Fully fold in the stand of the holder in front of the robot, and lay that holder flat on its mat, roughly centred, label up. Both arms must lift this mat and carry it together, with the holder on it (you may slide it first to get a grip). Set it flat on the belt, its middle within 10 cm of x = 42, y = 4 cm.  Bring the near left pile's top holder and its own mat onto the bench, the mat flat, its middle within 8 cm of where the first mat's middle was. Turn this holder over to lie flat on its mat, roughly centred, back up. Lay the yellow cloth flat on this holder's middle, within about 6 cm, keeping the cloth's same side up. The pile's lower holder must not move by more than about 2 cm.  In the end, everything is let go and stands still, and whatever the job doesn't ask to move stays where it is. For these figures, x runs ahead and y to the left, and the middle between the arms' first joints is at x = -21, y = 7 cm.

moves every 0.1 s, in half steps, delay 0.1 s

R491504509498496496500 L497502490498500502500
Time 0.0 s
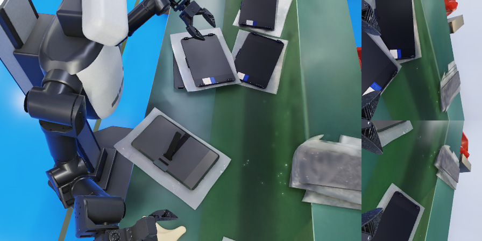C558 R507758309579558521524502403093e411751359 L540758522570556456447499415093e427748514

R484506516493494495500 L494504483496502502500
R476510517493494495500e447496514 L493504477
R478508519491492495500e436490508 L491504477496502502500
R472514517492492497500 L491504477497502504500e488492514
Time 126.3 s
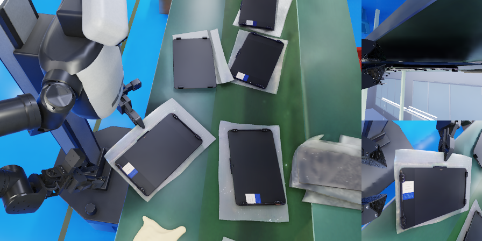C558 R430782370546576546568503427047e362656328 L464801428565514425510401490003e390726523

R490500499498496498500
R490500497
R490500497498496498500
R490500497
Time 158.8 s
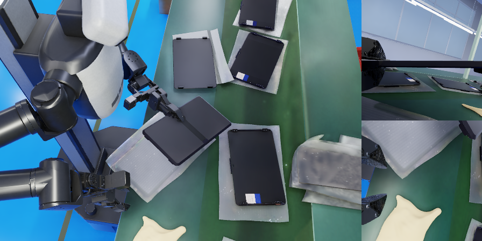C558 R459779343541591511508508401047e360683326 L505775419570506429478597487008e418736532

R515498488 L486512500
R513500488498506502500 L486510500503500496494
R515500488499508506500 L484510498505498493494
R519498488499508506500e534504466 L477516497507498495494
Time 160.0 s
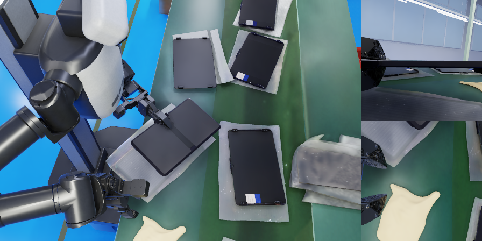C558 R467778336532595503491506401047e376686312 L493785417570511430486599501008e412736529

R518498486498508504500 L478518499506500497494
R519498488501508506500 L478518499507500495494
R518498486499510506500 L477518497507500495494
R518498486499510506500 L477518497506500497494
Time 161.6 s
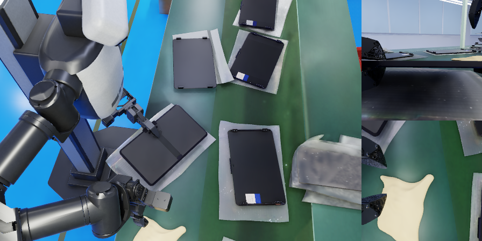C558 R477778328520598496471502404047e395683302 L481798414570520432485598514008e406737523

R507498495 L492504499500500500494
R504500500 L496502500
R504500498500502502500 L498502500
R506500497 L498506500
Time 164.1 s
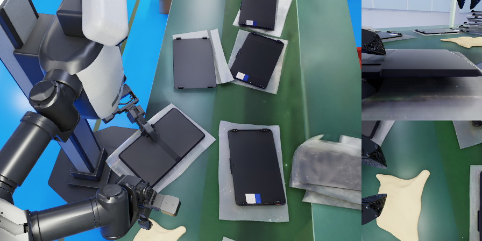C558 R480778326516599494466500406047e400683301 L477805412553543427468590530031e412737528

L497490488511516525522
L497490488511516525516
L501490488511516523522
L503490488511514523516
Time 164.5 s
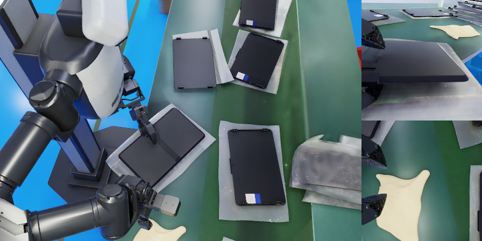C558 R480778326516599494466500406047e400683301 L474805409534559426455579542054e419737531

L504490485509514523522
L504494485509514525516
L503496488509512525514
L501498492507510525508
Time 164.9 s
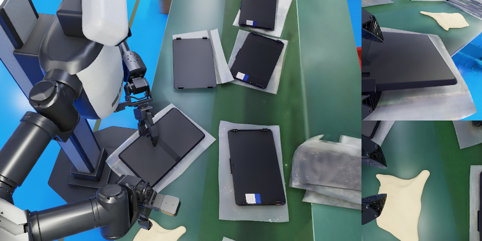C558 R480778326516599494466500406047e400683301 L472805407513569429445565553076e426739530

L494498503504506518500
L493498513503502508500
L491498513
L490498515
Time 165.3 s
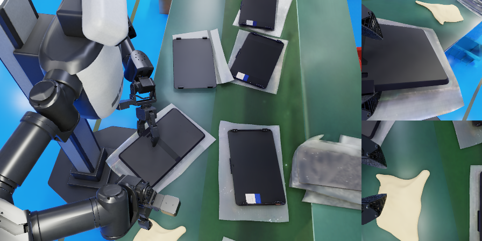C558 R480778326516599494466500406047e400683301 L469805408504572430441558556080e429740530

L486498520
L485498522
L486498520
L484498520
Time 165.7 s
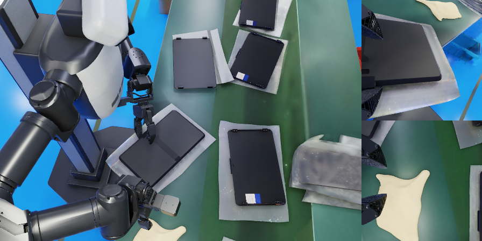C558 R480778326516599494466500406047e400683301 L466805411504572430441558556080e427737533

L486498520
L487496526
L491492527
L491492529
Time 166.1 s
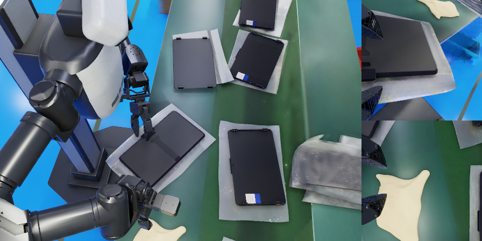C558 R480778326516599494466500406047e400683301 L462804416504571430441558556080e426733537

L494494521
L503492522
L509486523500500496500
L513484529
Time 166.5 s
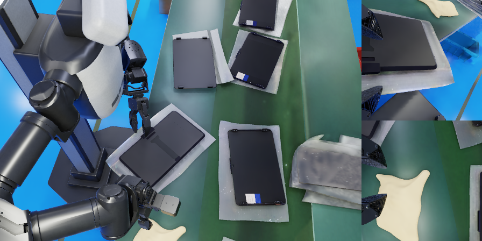C558 R480778326516599494466500406047e400683301 L462802420505571430442559556080e426730541

L509484527502502496500
L511484527
L511484527502500496500
L511488521
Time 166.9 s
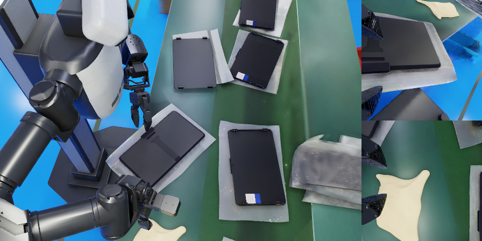C558 R480778326516599494466500406047e400683301 L463799425505572431444560557080e428726545

L505494509
L504496500
L504496500
L504496500
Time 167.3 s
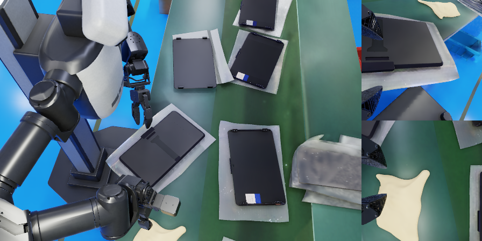C558 R480778326516599494466500406047e400683301 L464799426506572431444560557080e429723547

L504496500
L504496500
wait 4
L501500510
L505500522
L504502530
L502500530
L502508536
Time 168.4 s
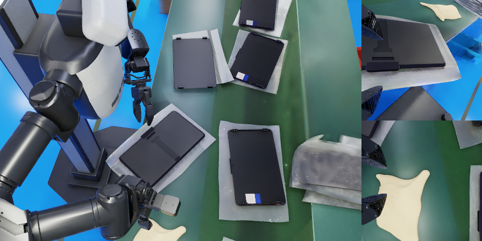C558 R480778326516599494466500406047e400683301 L465798431507571430444561556080e431719550

L504508536
L501508526
L503504526504502498500
L505500528
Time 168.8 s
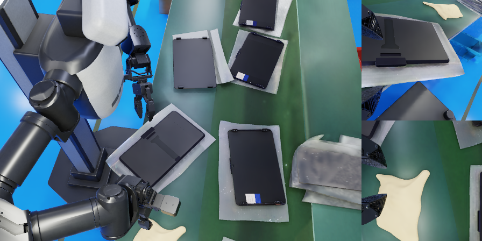C558 R480778326516599494466500406047e400683301 L466798435507571430444561557080e433714553

L508500533502502498500
L508500533502502496500
L506500536
L506498534504502498500
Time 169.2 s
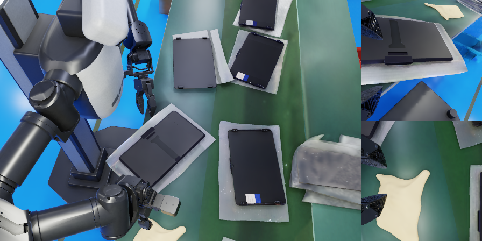C558 R480778326516599494466500406047e400683301 L468796440508571430446562557080e436708556

L507502527
L509496523503502496500
L511490525503502496500
L511488527503502494500
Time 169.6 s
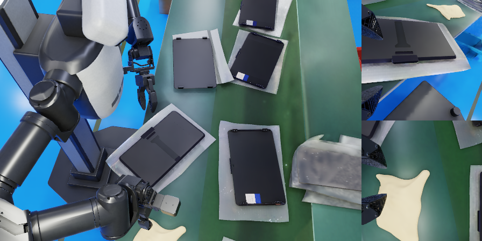C558 R480778326516599494466500406047e400683301 L470795444509571431448563558080e441701558

L513488527503502494500
L509488525503502494500
L511488525503502494500
L509488525503504496500
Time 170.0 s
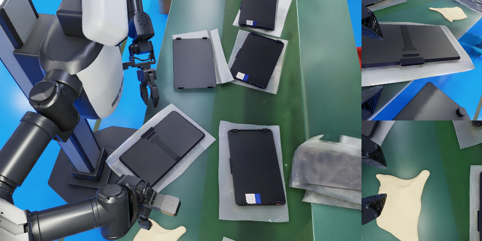C558 R480778326516599494466500406047e401683301 L473790449512571431452565558080e449691560

L506494519503504496500
R502510500 L508494519503502496500
R504520498 L509490523503502496500
R502526498 L509488527505504493500
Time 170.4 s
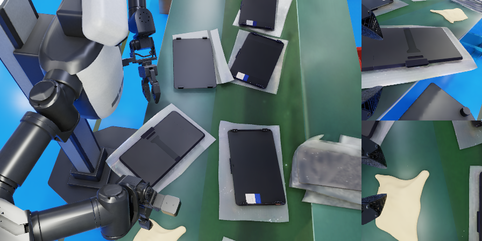C558 R481779326517598494466500406047e401683300 L475788451514571431454566559080e455684559

R500526498 L511488527505504493500
R502526498 L511488525503502494500
R502526498 L513488527503502494500
R502528498 L511488527503502494500
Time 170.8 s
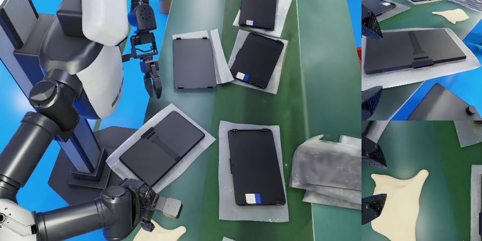C558 R482784325517598494466500406047e404683300 L478784456517571432459568561080e463673557

R500520498 L509494521503502496500
R500518498 L506494519503502496500
R502522498 L513488523503502494500
R502526498 L515486526503502494500
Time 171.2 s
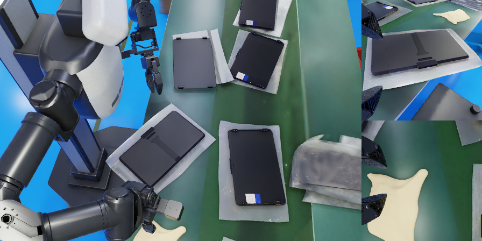C558 R483788325517598494466500406047e406683299 L479782458519571432462569561080e466667555

R500528498500502500500 L515486526505502493500
R502528498 L513486527505502493500
R500526498 L513486525503502494500
R500524498 L513490527503502494500
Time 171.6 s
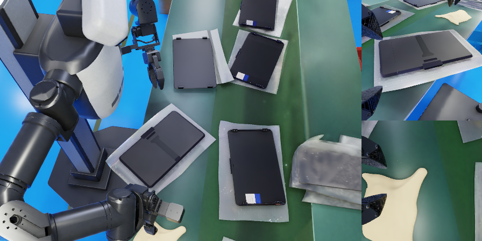C558 R484793325517598494465501406047e409683299 L482778462521571433465570563080e468659552

R500518498 L511494521
R498518498 L510494519504502498500
R502518498 L510490517503502496500
R500518498 L510490519503502496500
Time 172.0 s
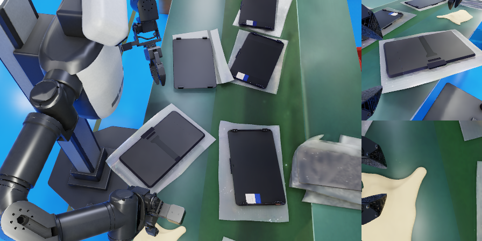C558 R485796325517598494465501406047e412683299 L484776465522571433468570564080e469654550

R500516498 L508492517502500496500
R498514498 L508496517
R498514498 L508496517503502496500
R500512498 L508496515
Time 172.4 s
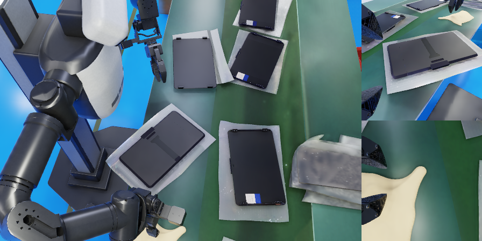C558 R485799324517598494465501406047e414683298 L485774467524571433470571564080e469650549

R500512498 L508496513
R500510498 L505496511
R498510498 L506498513502500498500
R498510500 L506498513e490494503
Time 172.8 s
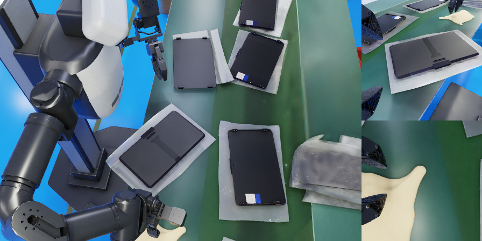C558 R486800324517598494465501406047e416683298 L486772469524570433471571564080e468648548

R498510500 L508498513502500496500
R500510498 L508498513
R500510498 L508498513
R500510498 L508498515504502498500
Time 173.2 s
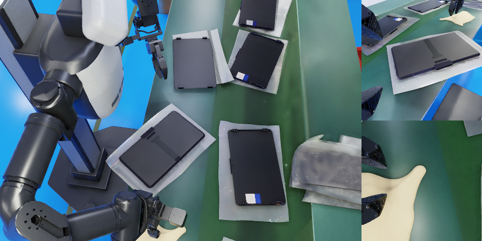C558 R486802324517598494465501406047e417683298 L486771470525570433472572564080e468647548

R498510498 L508498515
R498510498 L508498513503502496500
R498510498 L508498513
R498506500 L505500509
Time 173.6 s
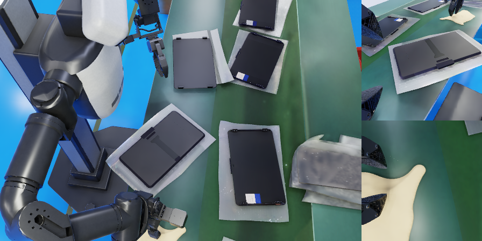C558 R486803324517598494465501406047e418683298 L488770471526570434475571565080e467645547

L503502508
L501502506
L501502506
L503502506
L503502506
L503502506
L500502504
hold
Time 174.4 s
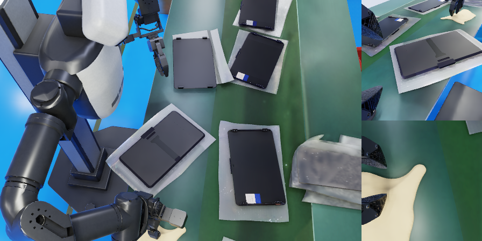C558 R486804324517598494465501406047e418683298 L488770472526570434475571566080e467644547

hold
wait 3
R500504500
R500508500
R500510500
